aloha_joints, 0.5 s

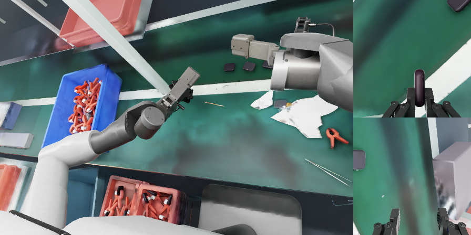R joints 122 47 -130 -112 56 50 -8, 559 -219 210, 79 -2 -62, 61 -16 78, 44. L joints -59 44 81 -113 -71 54 49, 513 124 94, 78 -5 -62, -50 -65 -58, 11. Camera 154 -202 710, 31 47 -83, 16 -88 -44
[-1.030, 0.773, 1.406, -1.976, -1.235, 0.948, 0.859, 0.15, 2.126, 0.818, -2.276, -1.949, 0.970, 0.865, -0.137, 0.60]

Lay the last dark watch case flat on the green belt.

[-1.416, 0.524, 1.833, -1.559, -0.718, 0.810, 0.198, 0.00, 2.126, 0.818, -2.276, -1.949, 0.970, 0.865, -0.137, 0.60]
